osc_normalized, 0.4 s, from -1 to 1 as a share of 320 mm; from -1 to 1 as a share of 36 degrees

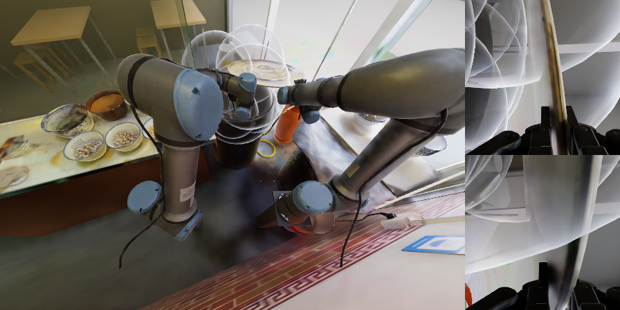R 679 -393 218, 100 1 -8, 8 -6 99, 15. L 660 -118 233, 98 -20 -11, 10 -6 99, 14. Camera -134 -2 747, 50 -2 -86, 0 -100 2

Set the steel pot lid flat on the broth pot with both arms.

[0.004, 0.042, -0.026, 0.000, -0.018, 0.088, 0.99, -0.043, 0.040, -0.033, -0.021, -0.018, 0.043, 1.00]
